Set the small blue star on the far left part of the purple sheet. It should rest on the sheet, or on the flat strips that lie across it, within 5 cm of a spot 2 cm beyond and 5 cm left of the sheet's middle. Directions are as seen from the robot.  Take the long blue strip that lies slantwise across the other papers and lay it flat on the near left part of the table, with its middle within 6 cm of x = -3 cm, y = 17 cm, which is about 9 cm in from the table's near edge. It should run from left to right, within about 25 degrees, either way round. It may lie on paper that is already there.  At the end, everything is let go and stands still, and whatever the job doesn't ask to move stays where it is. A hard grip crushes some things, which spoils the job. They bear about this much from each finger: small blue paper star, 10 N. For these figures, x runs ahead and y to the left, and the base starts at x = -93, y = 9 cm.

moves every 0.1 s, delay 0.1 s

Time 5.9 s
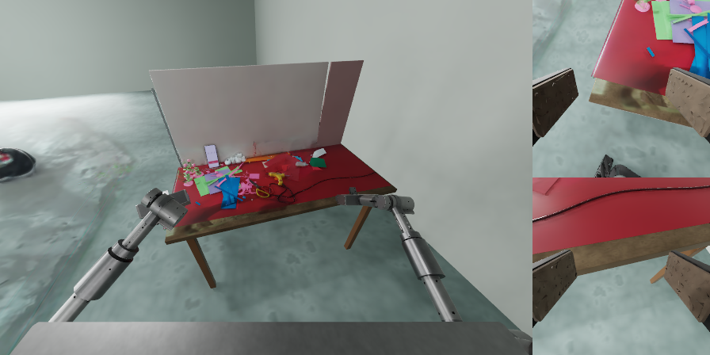C539 R604670412500568574600500500078e609629265 L407641375469576557588500547078e386629266 E500539

B519496482
B519496483
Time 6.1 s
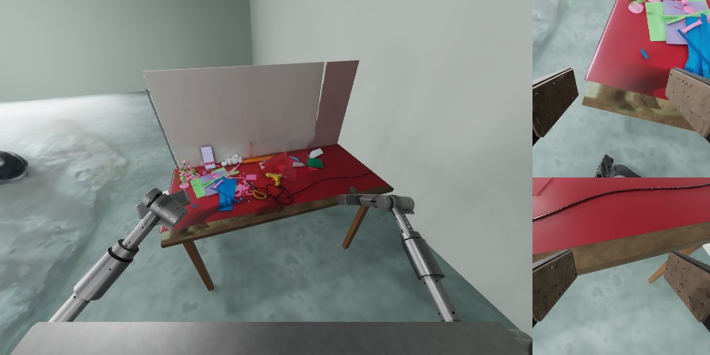C540 R602670412501568574600500499078e606629265 L404641375470576558588500547078e384629266 E500539

B519496483
B519496483
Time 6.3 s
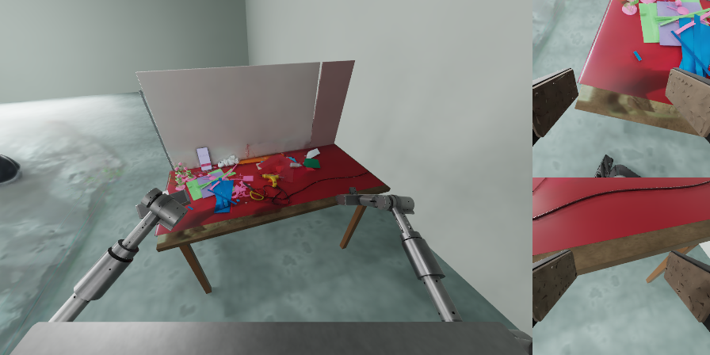C539 R602669414500568574600500501078e609628268 L405640375469576557587500548078e386628266 E500539

B518496483
B518496482
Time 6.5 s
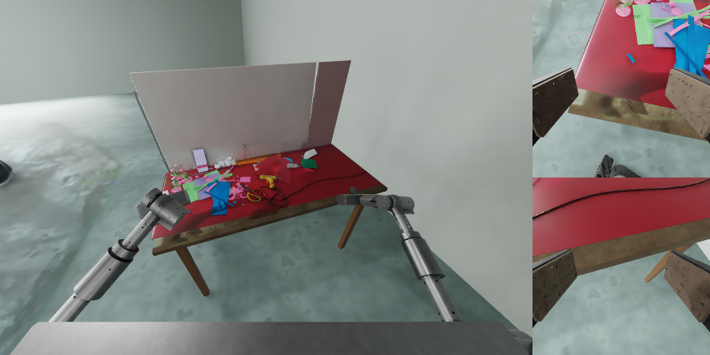C539 R601669413500568574600500500078e606629266 L404641375469576557588500548078e384628266 E500539

B518496482
B519497482
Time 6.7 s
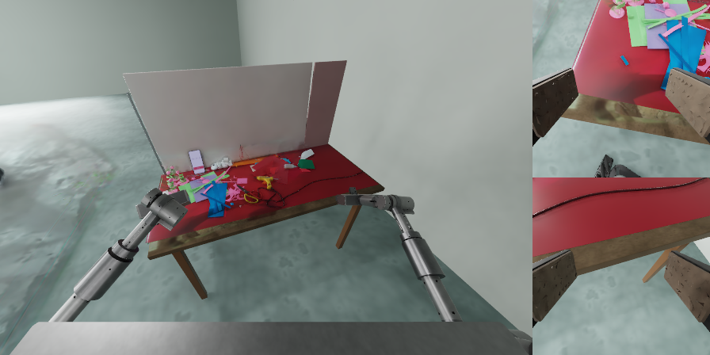C539 R601669415500568574600500501078e608629268 L405640376469576557588500548078e386628267 E500539

B519497482
B519497483
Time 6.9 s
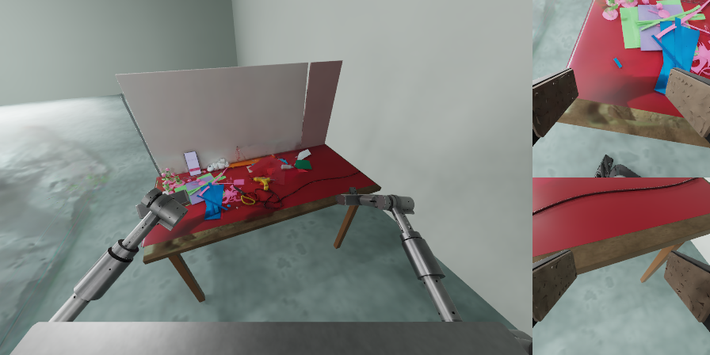C539 R601669415500568574600500501078e608629269 L405640376469576557588500548078e386628267 E500539

B519496483
B519496483
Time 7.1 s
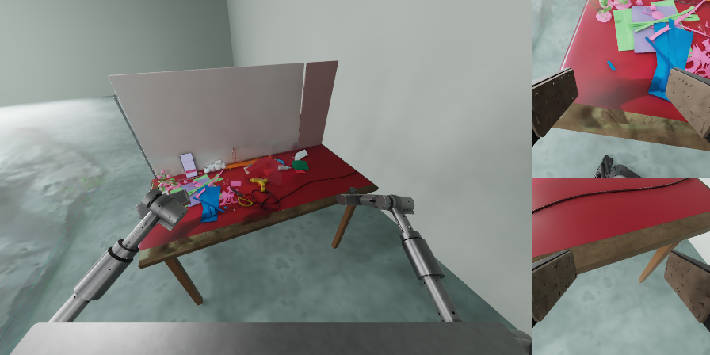C539 R602668416500568574600500500078e609627270 L406639378469576557588500548078e386627268 E500539

B519496483
B519496482
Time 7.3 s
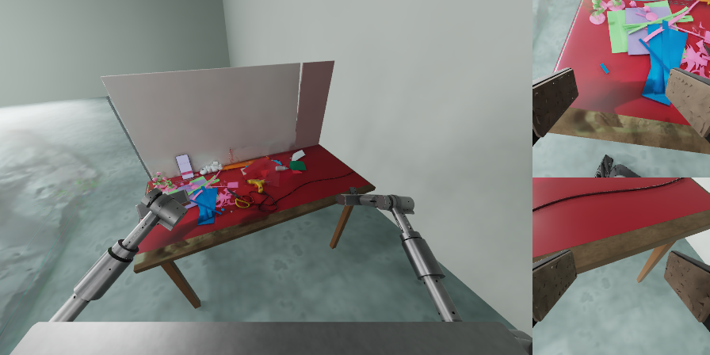C539 R606668414500568574600500500078e612628268 L409639376469576557588500548078e390627267 E500539

B518496482
B518496482
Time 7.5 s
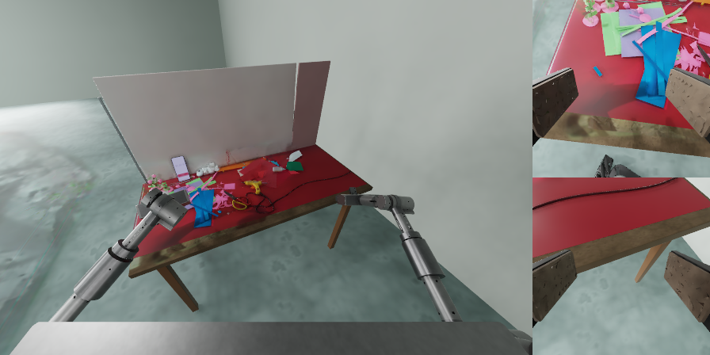C539 R606667414500568574600500500078e612627267 L409639376469576557588500548078e390626267 E500539

B518497482
B519497483
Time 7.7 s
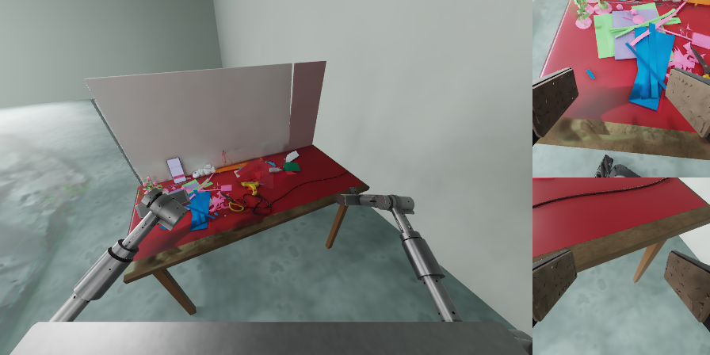C539 R601666416501568574600500499078e606626269 L404638379470576557588500547078e383626270 E500539

B519497483
B519496483
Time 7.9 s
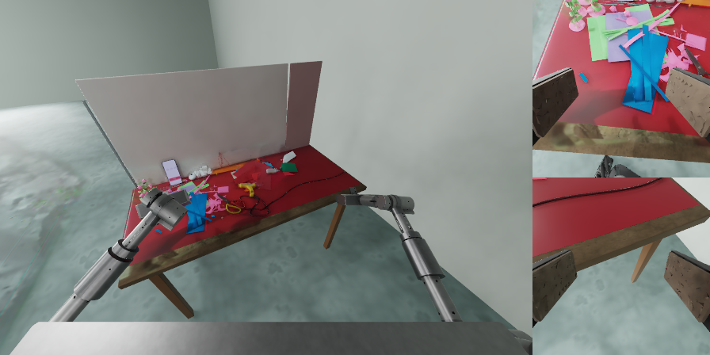C538 R602663415500568574600500500078e608623269 L405634377469576557588500548078e385622268 E500539

B519496483
B519496482
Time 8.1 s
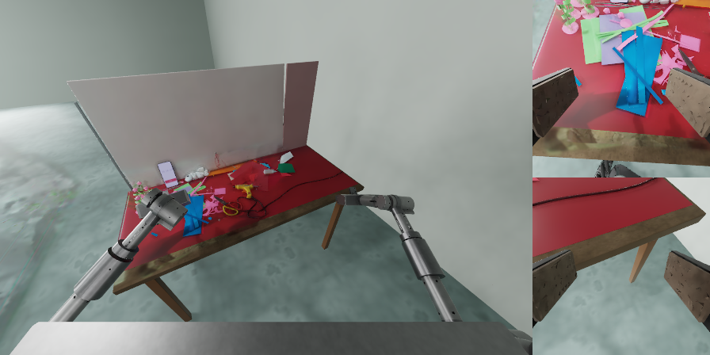C540 R602669413500568574600500500078e607629267 L405641376469576557588500547078e385629267 E500539

B519496482
B518496482
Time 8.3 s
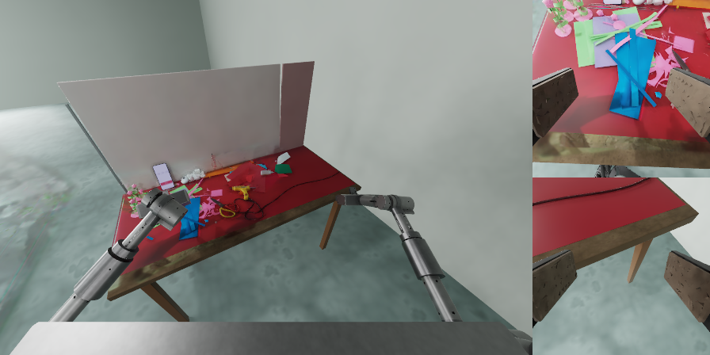C539 R602666417500568574600500501078e609626271 L405638378469576557588500548078e386625269 E500539

B518497482
B513498487
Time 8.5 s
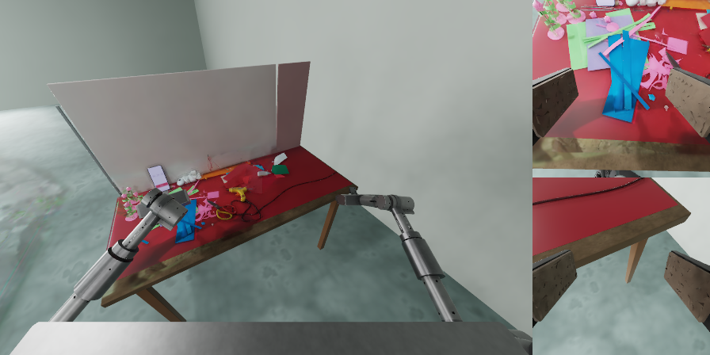C539 R602667414500568574600500501078e608627268 L405639375469576557588500548078e386626266 E500539

B509499492
hold
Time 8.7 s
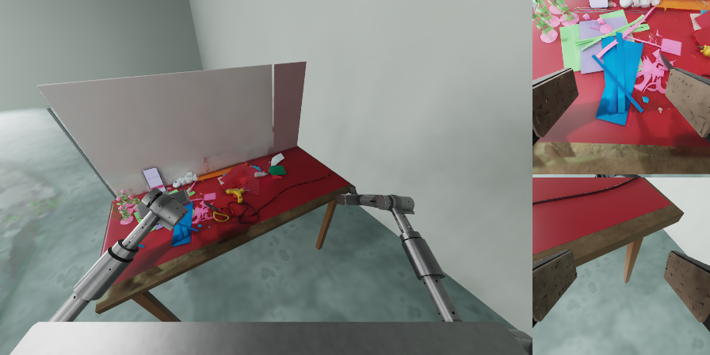C538 R603666413500568574600500500078e609626267 L406638375469576557588500548078e387625265 E500539

hold
hold
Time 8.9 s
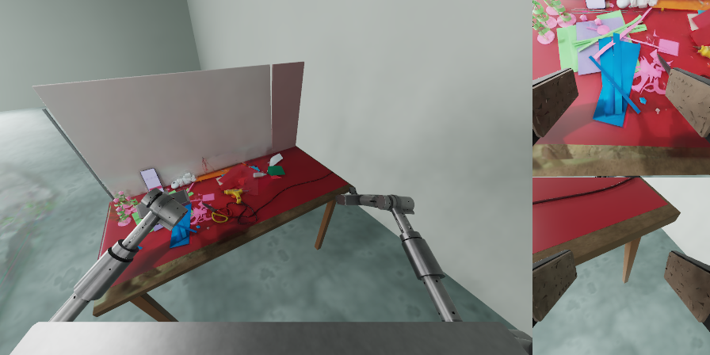C539 R600669412500568574600500500078e605628265 L403640375469576557588500547078e383628265 E500539

hold
hold
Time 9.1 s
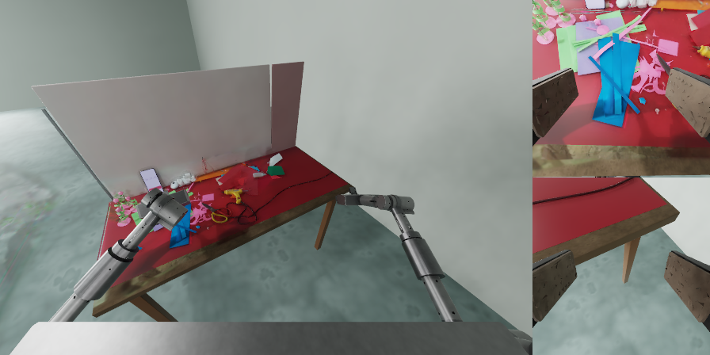C539 R600669412500568574600500500078e605628265 L403640374469576557588500548078e383628265 E500539

L496503503499499499500e499500502
L488513509497496498500e499498509
L477525516494491497500e498497517
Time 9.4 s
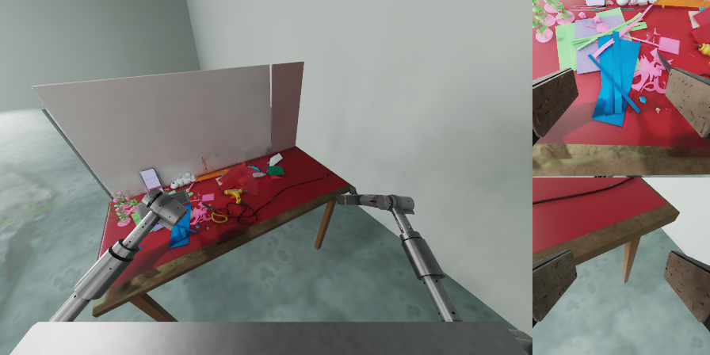C539 R600669412500568574600500500078e605628265 L400643376469578555587500550078e382628267 E500539

L468534521491487494500e498495526
L462539523489483491500e498493531
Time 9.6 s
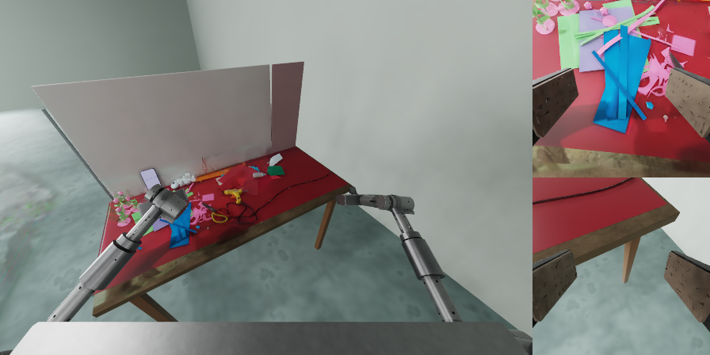C539 R600669412500568574600500500078e605628265 L394651380467583546582500558078e382627272 E500539

L461543521488480489500e498490535
L465544518488479486500e499489536
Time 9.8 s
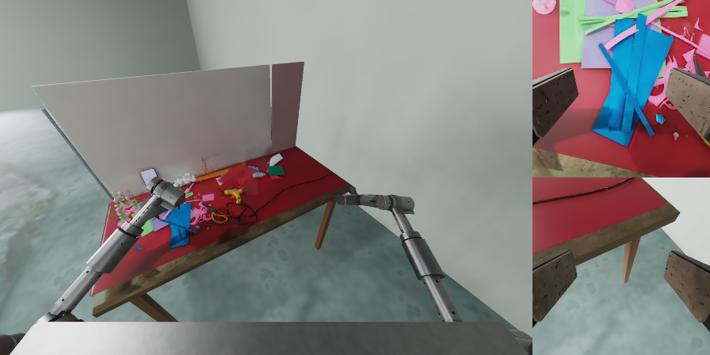C539 R600669412500568574600500500078e605628265 L385661384468589533572500570078e382625279 E500539

L473541513488479483500e500487535
L485537509488479481500e501486534
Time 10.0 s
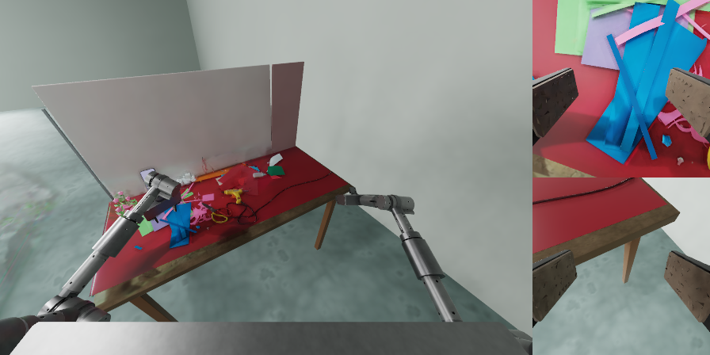C539 R600669412500568574600500500078e605628265 L379671387475595520560499580078e382622286 E500539

L496531506489481481500e502486531
L504524503491485483500e502488525
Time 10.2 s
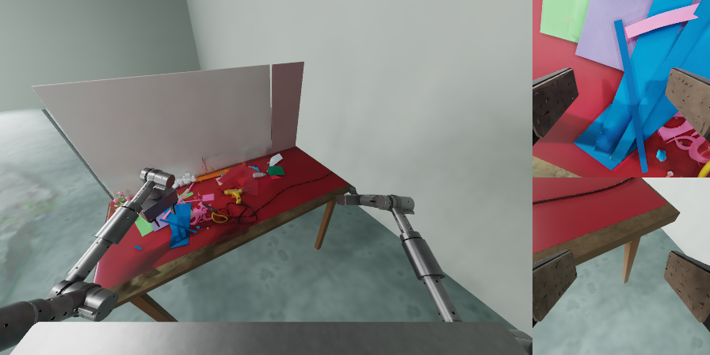C539 R600669412500568574600500500078e605628265 L378678388487599508547499588078e382620292 E500539

L508516503493488486500e502490519
L507508502496493492500e501494511
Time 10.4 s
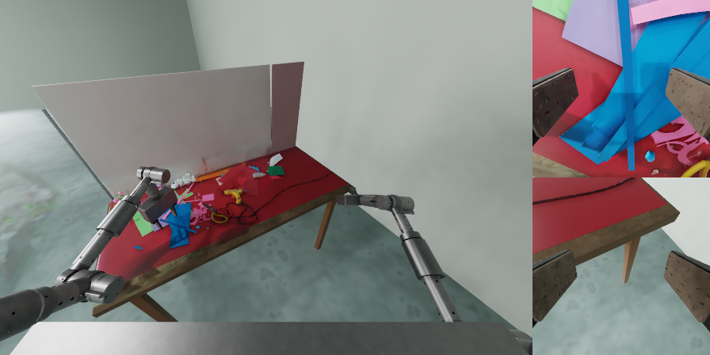C539 R600669412500568574600500500078e605628265 L379682388497600502539500592078e383618296 E500539

L503502501499497497500e500498504
hold
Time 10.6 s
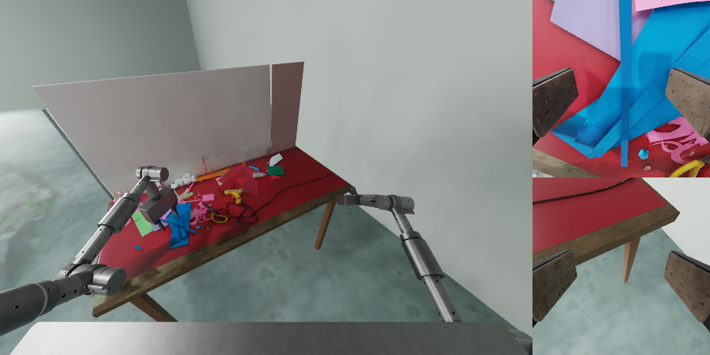C539 R600669412500568574600500500078e605628265 L380682389500600501536499593078e383617298 E500539

hold
hold
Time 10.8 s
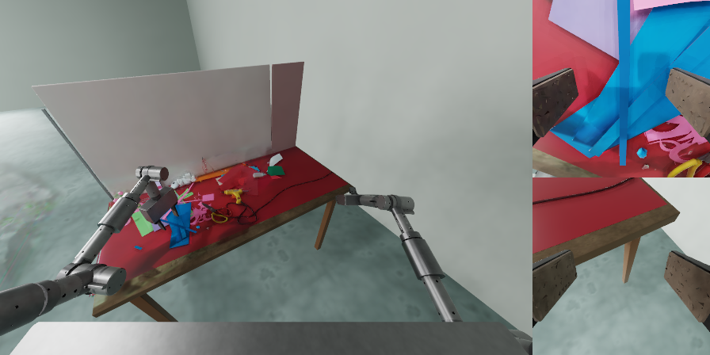C539 R600669412500568574600500500078e605628265 L380682389500600501536499593078e383617298 E500539

hold
L500501501500500500480
L500502501500500500480
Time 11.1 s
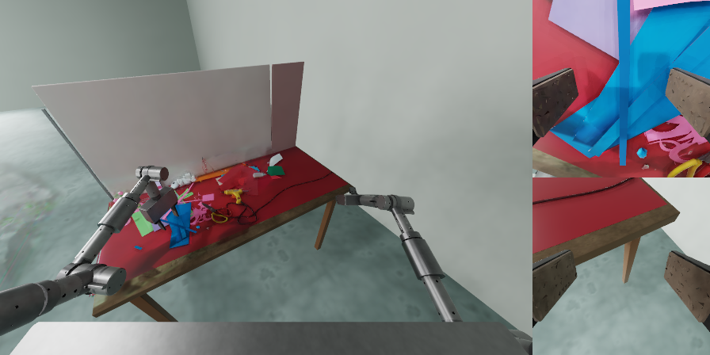C539 R600669412500568574600500500078e605628265 L380683389500600501536499593065e383617298 E500539

L501503501500500500473
L501504501500500500478
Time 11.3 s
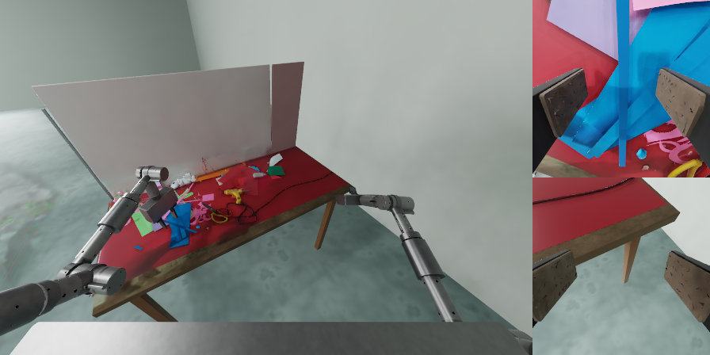C539 R600669412500568574600500500078e605628265 L380683389500600501536499593046e383617298 E500539

L500503501500500500472
L500503501500500500478
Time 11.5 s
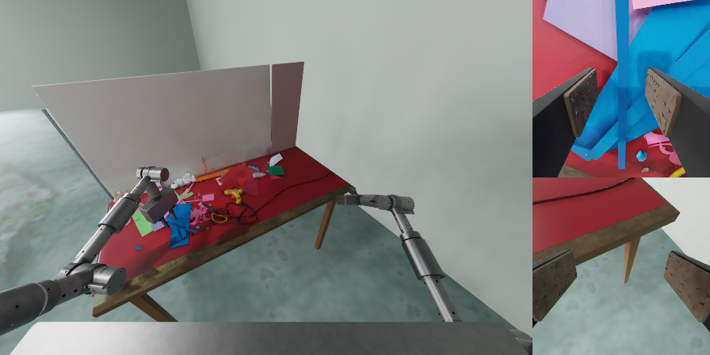C539 R600669412500568574600500500078e605628265 L380684389500600501536499593026e383617298 E500539

L500504501500500500492
L500504500
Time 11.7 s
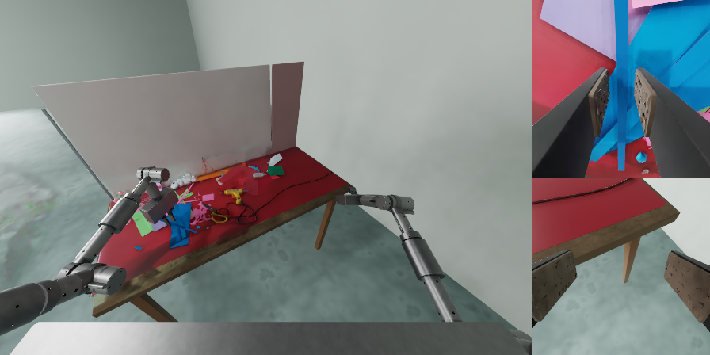C539 R600669412500568574600500500078e605628265 L380685389500600501536499593020e383617298 E500539

L500504500
L500504500
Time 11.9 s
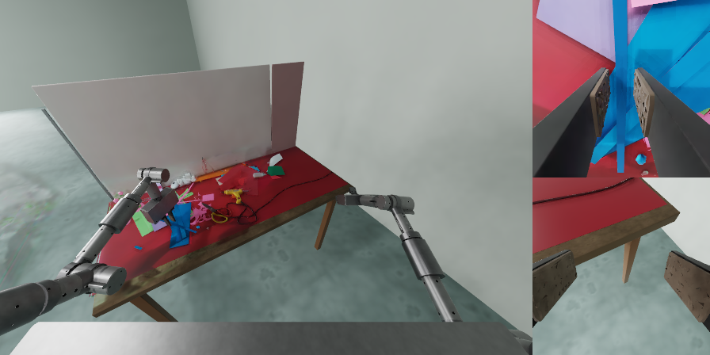C539 R600669412500568574600500500078e605628265 L380685389500600501536499593019e383617298 E500539

L500504500
L500504500
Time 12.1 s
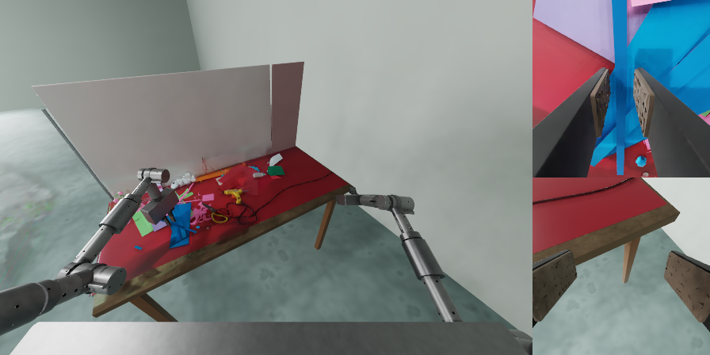C539 R600669412500568574600500500078e605628265 L380686389500600501536499593019e383617298 E500539

L500504500
L500504500
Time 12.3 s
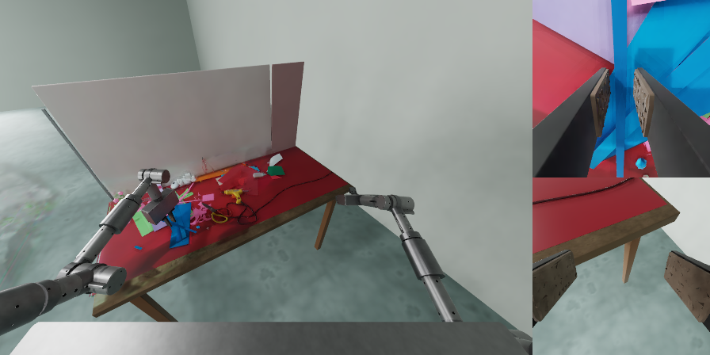C539 R600669412500568574600500500078e605628265 L380686390500600501536499593019e383617298 E500539

L500504500
L500504500
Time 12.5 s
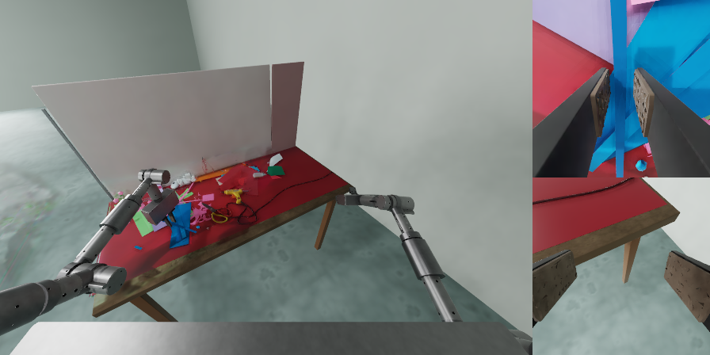C539 R600669412500568574600500500078e605628265 L380687390500600501536499593019e383616298 E500539

L500500500
L500500500
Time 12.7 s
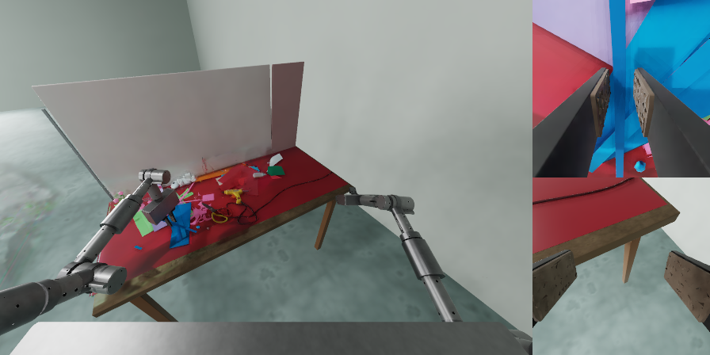C539 R600669412500568574600500500078e605628265 L380687390500600501536499593019e383616298 E500539

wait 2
L500499500
L500497500
L500498500500500500488
L500500500500500500488
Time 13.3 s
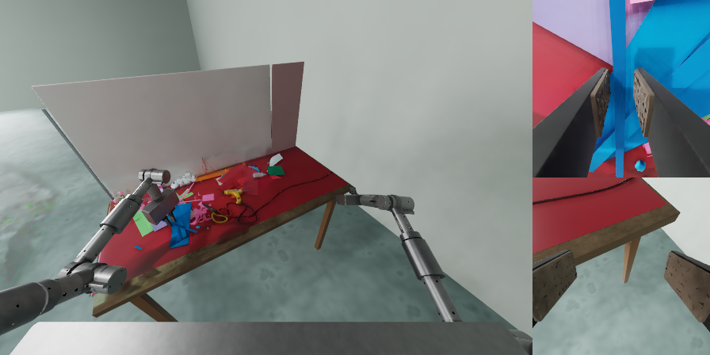C539 R600669412500568574600500500078e605628265 L380687390500600501536499593010e383616298 E500539

hold
hold
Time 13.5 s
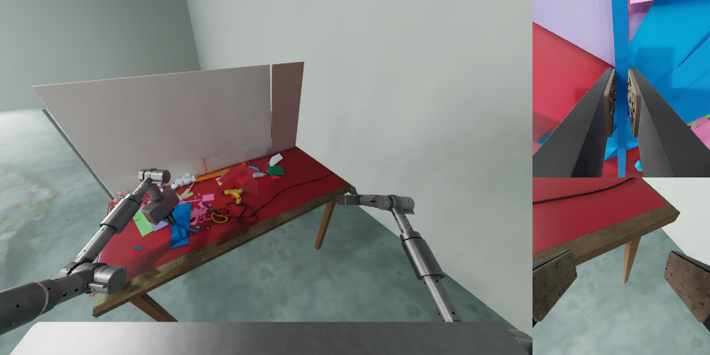C539 R600669412500568574600500500078e605628265 L380687390500600501536499593009e383616298 E500539

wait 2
L500499499500496500500
L499497498500492500500
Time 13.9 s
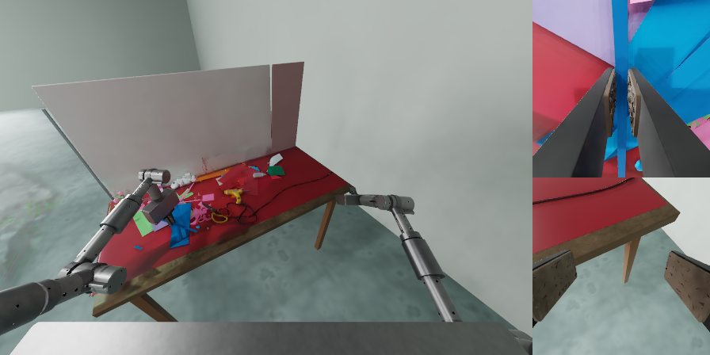C539 R600669412500568574600500500078e605628265 L380687390500600501534499594009e383617298 E500539

L499489496500492500500
L500482495500492500500
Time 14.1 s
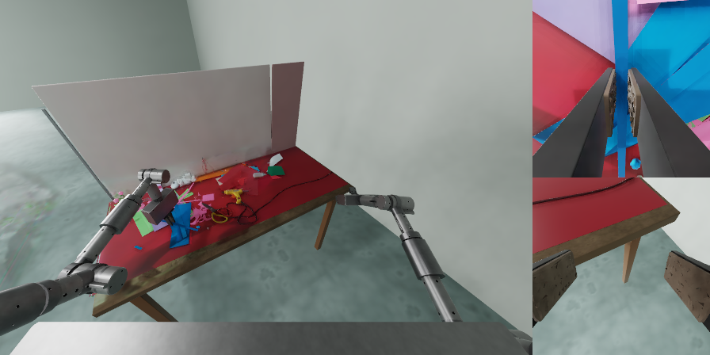C539 R600669412500568574600500500078e605628265 L380684389500600501528499596009e383617298 E500539

L504468496500495500500
L508456497
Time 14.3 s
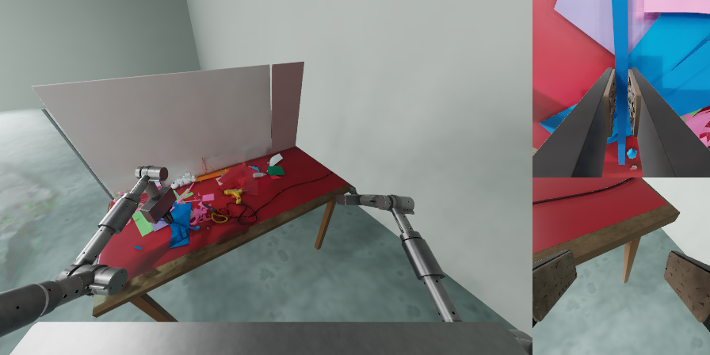C539 R600669412500568574600500500078e605628265 L380679387500600500523500597009e384617298 E500539

L505472499
L502492501
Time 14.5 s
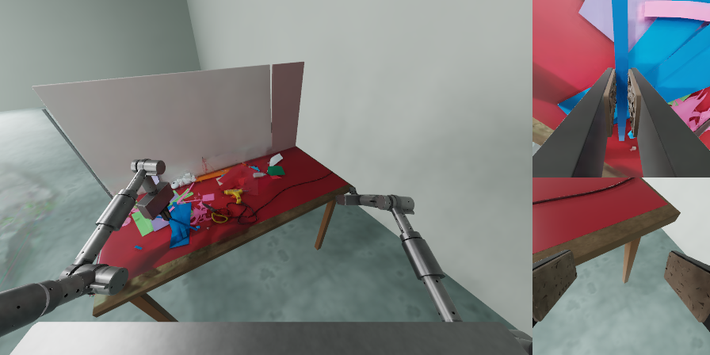C539 R600669412500568574600500500078e605628265 L382671388500600502523498597009e384617298 E500539

L500500500
hold
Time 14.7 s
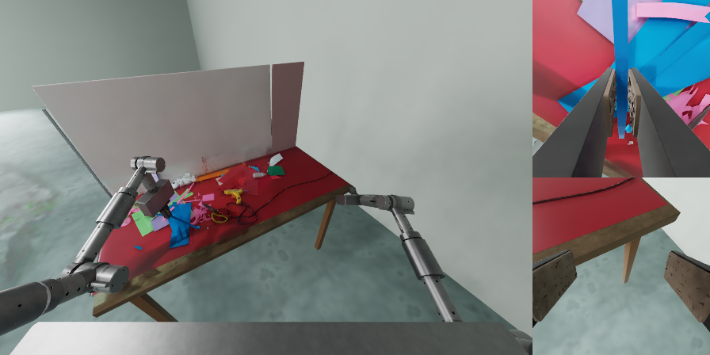C539 R600669412500568574600500500078e605628265 L382671388500600502523498597009e384617299 E500539

hold
hold
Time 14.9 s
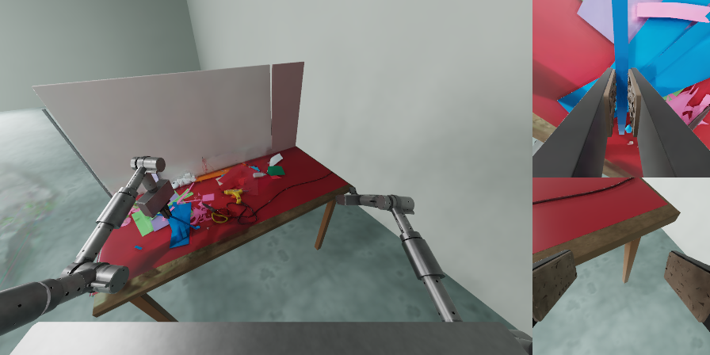C539 R600669412500568574600500500078e605628265 L382671388500600502523498597009e384617299 E500539

hold
hold
L498504493500498500500e498504493
